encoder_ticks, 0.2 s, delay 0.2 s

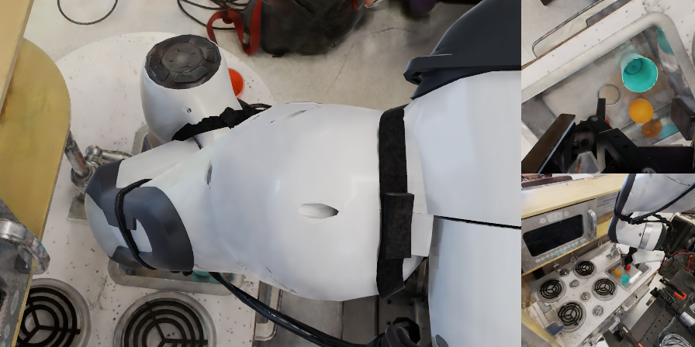R joints 25 54 -34 -116 65 149 -28, 532 -134 81, 1 3 -100, 49 87 3, 64. Camera 406 223 970, 6 -43 -90, -99 -13 0
2331,2666,1659,733,2790,3748,1726,64

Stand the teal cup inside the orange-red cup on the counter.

2358,2701,1662,748,2812,3764,1839,88
